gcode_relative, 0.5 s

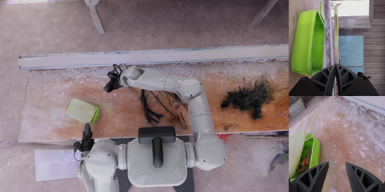R 418 270 112, 4 76 -65, 81 -41 -42, 30. L 198 381 93, 100 8 -2, 2 0 100, 7. Camera -10 32 1239, 31 0 -95, -4 -100 -2

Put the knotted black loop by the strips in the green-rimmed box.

T1 G91 G1 X0.0 Y0.0 Z0.0 A0.0 B0.0 C0.0 S29.7
T2 G91 G1 X1.8 Y-0.3 Z-26.3 A-1.3 B10.5 C-0.2 S0.0
